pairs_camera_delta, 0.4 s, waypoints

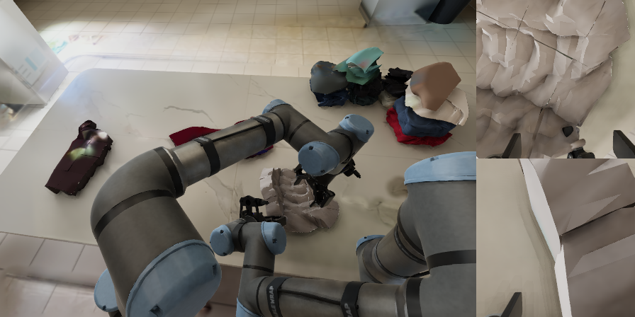R 131 218 840, 57 -1 83, 82 -6 -56, 87. L 223 124 750, -19 65 74, 43 73 -53, 87. Camera 875, -4 -54 -84

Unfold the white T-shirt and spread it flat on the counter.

R: position x=+0 y=+0 z=+0 rotation rx=+0.1 ry=+0.3 rz=-0.2 grip=+1 | L: position x=+8 y=+12 z=+0 rotation rx=-0.1 ry=-0.1 rz=+1.4 grip=-1
